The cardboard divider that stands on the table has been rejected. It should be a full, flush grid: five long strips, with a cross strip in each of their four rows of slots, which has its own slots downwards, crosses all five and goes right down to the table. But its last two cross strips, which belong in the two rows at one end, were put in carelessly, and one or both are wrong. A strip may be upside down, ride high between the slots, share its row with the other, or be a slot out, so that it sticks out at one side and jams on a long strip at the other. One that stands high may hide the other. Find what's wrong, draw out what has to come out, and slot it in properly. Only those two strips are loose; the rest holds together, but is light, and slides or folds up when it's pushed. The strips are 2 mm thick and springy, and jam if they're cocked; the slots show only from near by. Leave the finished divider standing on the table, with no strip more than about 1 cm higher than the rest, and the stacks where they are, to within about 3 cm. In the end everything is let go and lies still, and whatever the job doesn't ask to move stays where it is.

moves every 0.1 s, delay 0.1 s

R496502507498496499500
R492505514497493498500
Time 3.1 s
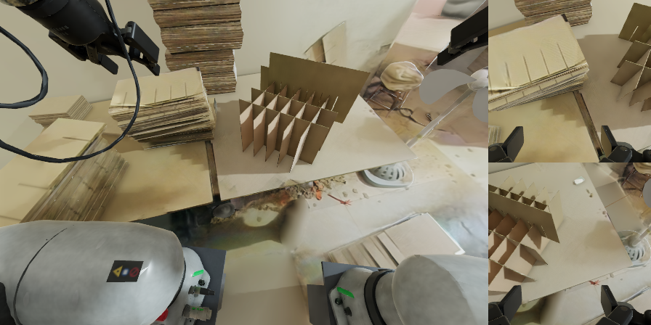C556 R592544328504586551599503488090e559504180 L439548342503588548599503488090e439505191

R485509528494486497492
R479510541492481495492
R475511551490477495487
R475511556489475494495
R476512558488475494490
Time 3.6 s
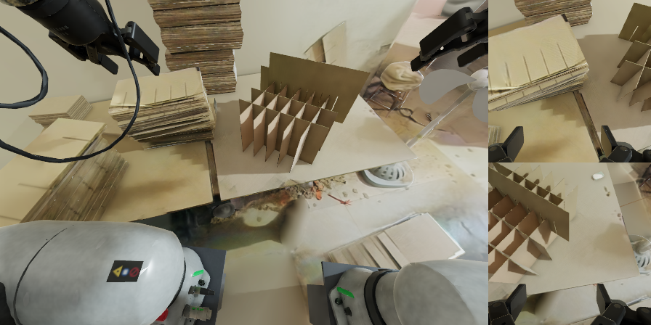C556 R585549336499589545600498507079e565496188 L439548342503588548599503488090e439505191

R478512558488475494495
R479511557489476494490
R479511556489475494494
R478511554489475494490
R478510553488475494494
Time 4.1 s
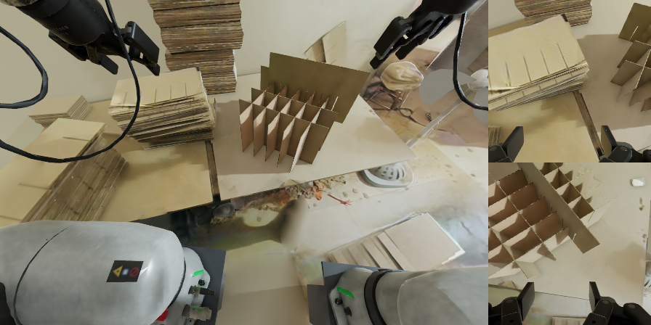C556 R575555355494595531592493538066e571481215 L439548342503588548599503488090e439505191

R478510553488476494489
R478510553488476494494
R477511554488476494489
R477511554488475495495
R477511554489475495490
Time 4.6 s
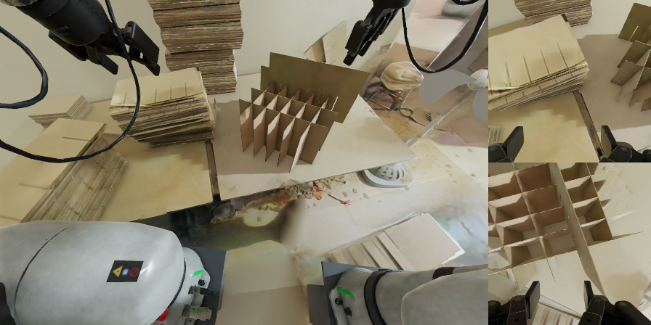C556 R566561372495599515575493566052e571477242 L439548342503588548599503488090e439505191

R477511554489476495495
R480508546490480496493
R482505539492484496500
R488501528495488498500
R492497519496492498500
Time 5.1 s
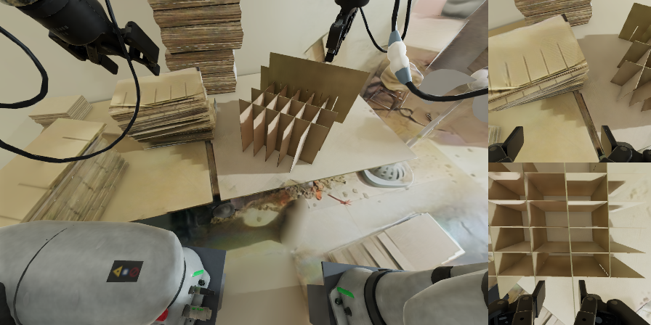C556 R559566388499600502555499583042e566481266 L439548342503588548599503488090e439505191

R496494510498495499500
R498493505499497499500
R498493502
R498494500
R498495500
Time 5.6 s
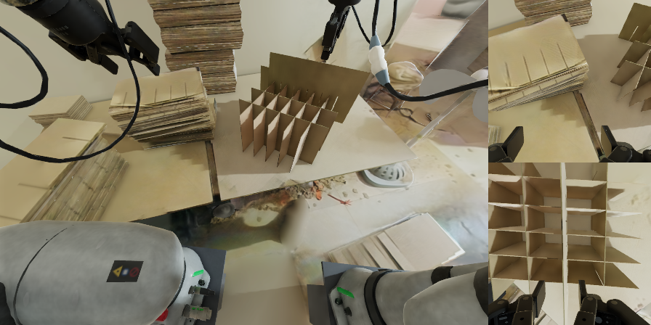C556 R558567391500600501552500585042e565484272 L439548342503588548599503488090e439505191

R499495500
R499496500
R500497501
hold
hold
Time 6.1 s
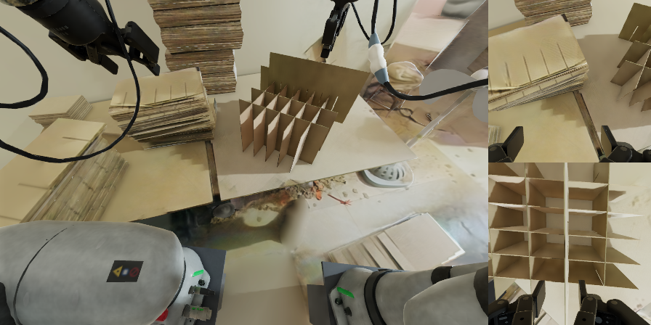C556 R557565391500600500551500586042e565484272 L439548342503588548599503488090e439505191

hold
R501502500
hold
hold
hold
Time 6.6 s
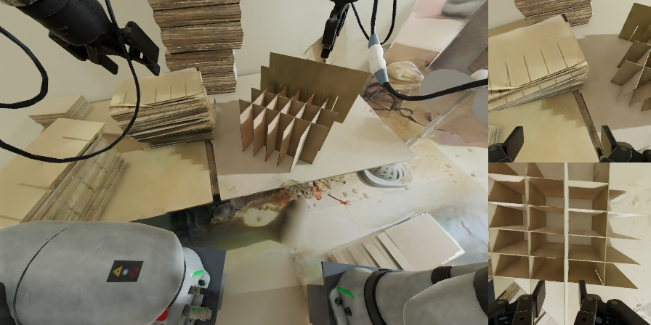C556 R557565391500600500551500586042e565484272 L439548342503588548599503488090e439505191

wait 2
R500511501500500501495
R500520501500500501495
R500527502
R500523501
R500522500501500501485
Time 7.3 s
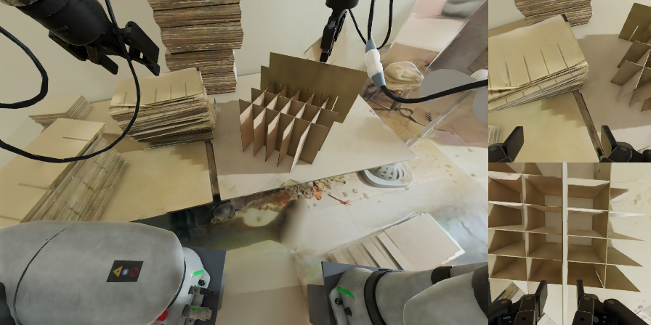C556 R557571392501600499550501586037e564484274 L439548342503588548599503488090e439505191

R500518498501500501485
R500516498501500501487
R500514497
R500513497
R500513498
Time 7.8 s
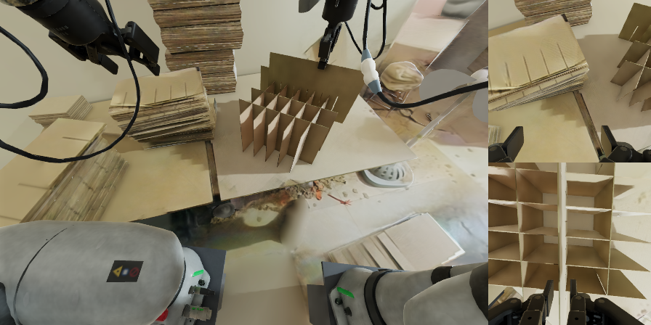C556 R557575392501600498550501586023e564485275 L439548342503588548599503488090e439505191

R500513498
R500513498
R500510498
R500507498
R500505498
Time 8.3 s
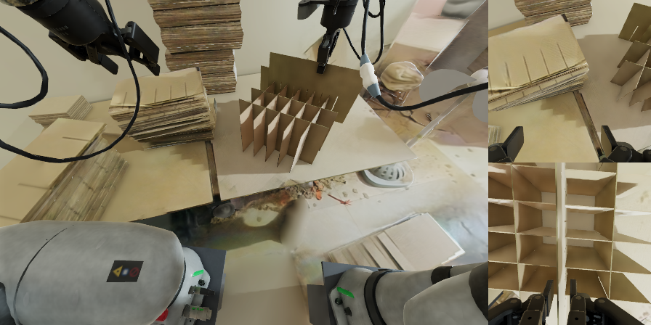C556 R557579392501600498550501586023e564485276 L439548342503588548599503488090e439505191

R500503498
R500503497
R499501496
R499499496
R499497497
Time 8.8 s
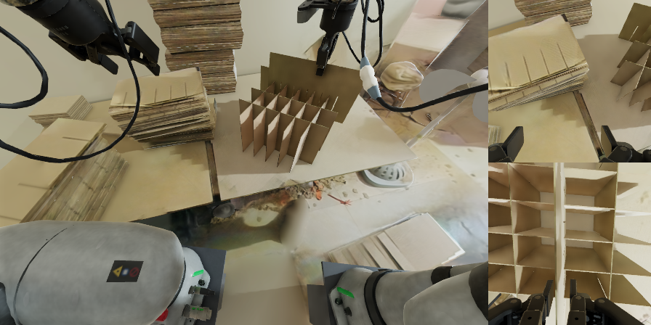C556 R558581392501600499550500586023e564485276 L439548342503588548599503488090e439505191

R499496497
R499496497
R499498498
hold
hold
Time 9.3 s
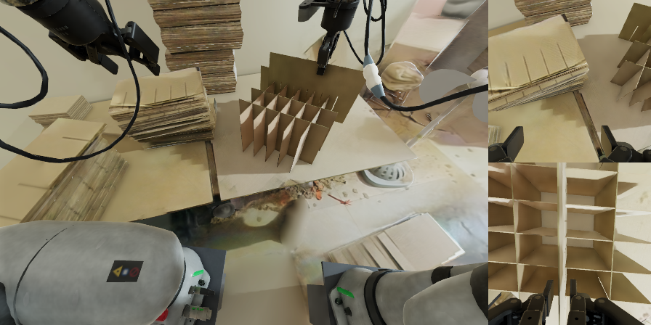C556 R558579392501600500550500586023e564485275 L439548342503588548599503488090e439505191

hold
hold
hold
hold
hold
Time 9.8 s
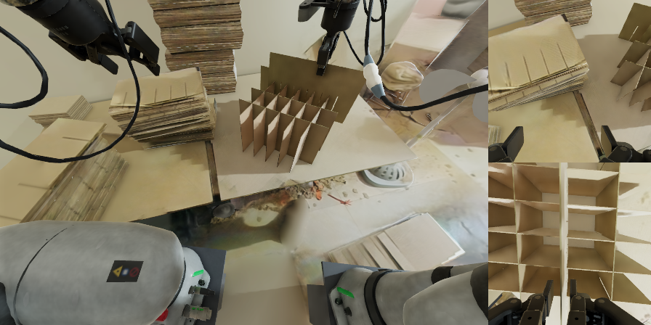C556 R557579391500600500550500586023e564485274 L439548342503588548599503488090e439505191

hold
R500501501500500500478
R500501501500500500478
R500500501500500500479
hold
hold
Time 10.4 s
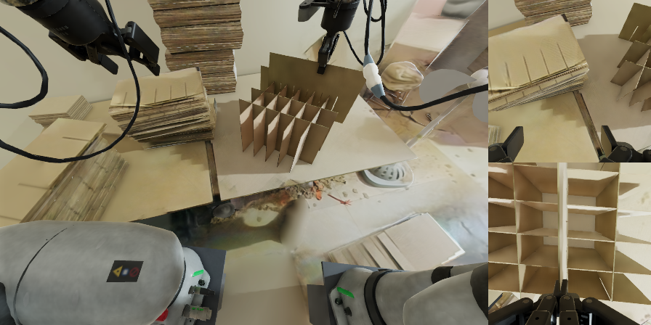C556 R557579391500600500550500586003e564485274 L439548342503588548599503488090e439505191

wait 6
R500496501
R500492501
R499483501
R498474500
R491477504
R483483508
R483495508
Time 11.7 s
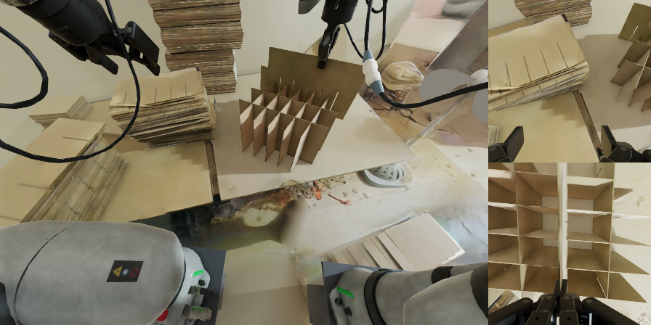C556 R556575393500600501550500587003e564485275 L439548342503588548599503488090e439505191

R485505508
R491510506498502499498
R495511505498503498498
R496507504499503499498
R497503504499503499498
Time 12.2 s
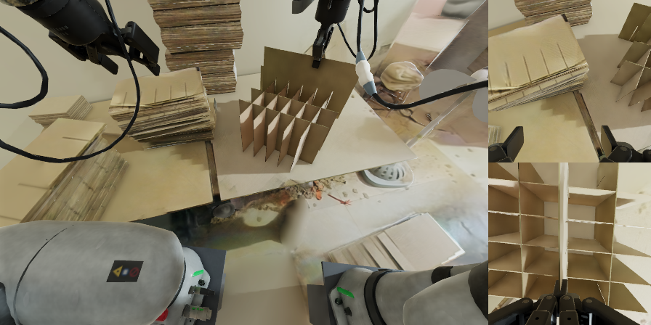C556 R553576394499600500549500587003e563486276 L439548342503588548599503488090e439505191

R497500503
R497499503
R497498503
R497498503
R497499503
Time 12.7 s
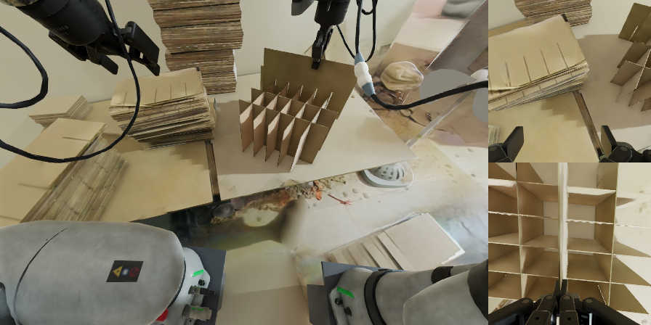C556 R553577395499600500550500587003e563486277 L439548342503588548599503488090e439505191

R497500501
hold
hold
R503500499
R503499499
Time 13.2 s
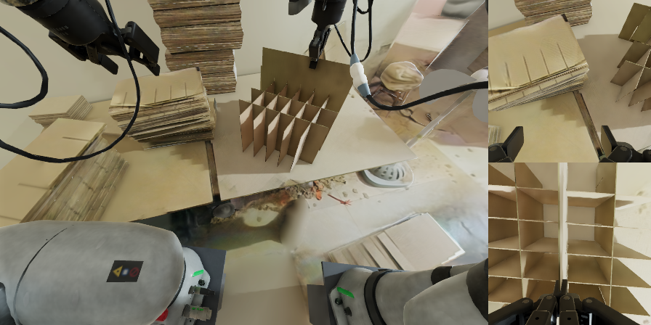C556 R551577395500600499551501586003e563487278 L439548342503588548599503488090e439505191

R503499499
R502499499
hold
hold
hold
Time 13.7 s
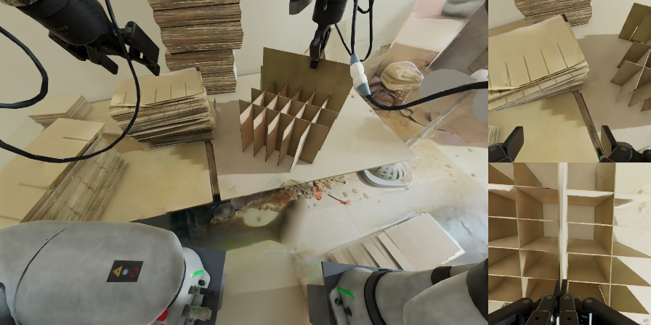C556 R552577395500600499551501586003e563487278 L439548342503588548599503488090e439505191

R501502500
R501504500
R501505500
R501506500
R501508500
R501509500
R501510500
R501511500
R501511501
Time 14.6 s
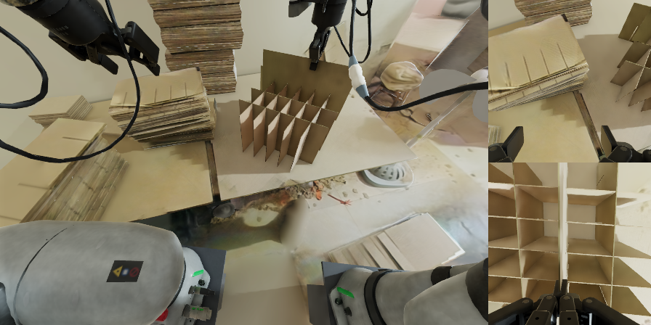C556 R552578395500600498551502586003e563487279 L439548342503588548599503488090e439505191

R501511501
R501515501
R501519501
R501529500
R501538500
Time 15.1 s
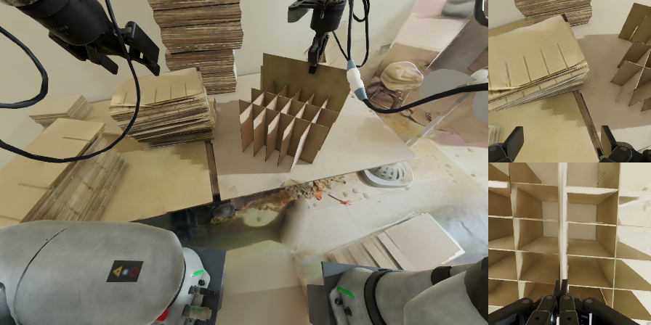C556 R552582395500600498551502586003e562488280 L439548342503588548599503488090e439505191

R500542499
R500540499
R500534499
R499523499
R499518499
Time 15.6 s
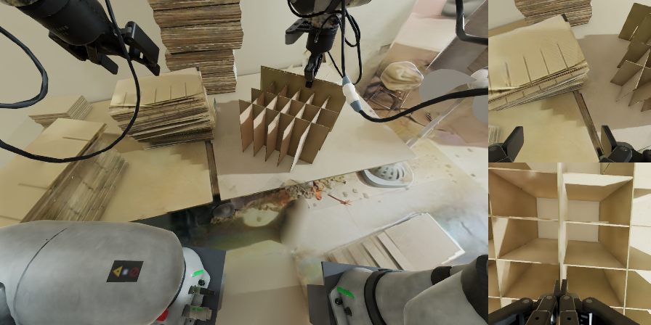C556 R552595395501600498551502586003e562490283 L439548342503588548599503488090e439505191

R499515499
R499514499
R499515499
R499515499
R499515499
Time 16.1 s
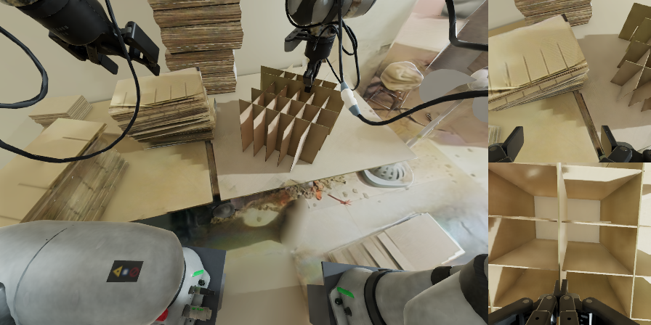C556 R552599395501600498551501586003e561491284 L439548342503588548599503488090e439505191

R498515499
R498513499
R498510499
R498507499
R498505499
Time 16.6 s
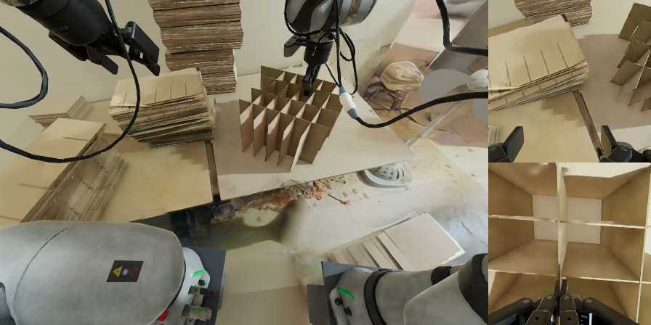C556 R552603395501600498551501586003e561491285 L439548342503588548599503488090e439505191

R498504499
R498503499
R498502498
R499500498
R499499498
